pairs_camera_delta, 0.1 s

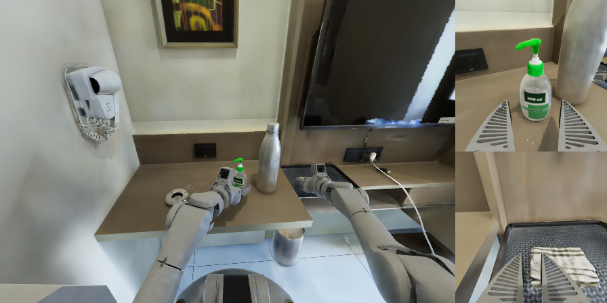R 390 150 966, 0 1 100, 100 0 0, 35. L 41 142 788, 32 -3 95, 94 16 -31, 98. Base. Camera 555, 0 -89 -46

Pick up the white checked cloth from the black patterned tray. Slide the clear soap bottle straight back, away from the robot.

R: position x=+0 y=+4 z=+11 rotation rx=+0.3 ry=+0.0 rz=+0.1 grip=+1 | L: position x=+7 y=-6 z=+17 rotation rx=+0.1 ry=+0.1 rz=+0.0 | base forward=+0 left=+0 turn_left=+0.0
